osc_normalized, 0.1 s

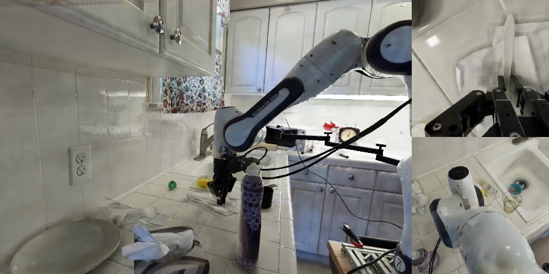R 538 -161 219, 1 0 -100, 59 81 0, 8. Camera 449 572 575, 20 -97 -16, -98 -21 3

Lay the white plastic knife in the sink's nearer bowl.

[0.004, -0.001, 0.066, 0.000, 0.000, 0.000, 1.00]
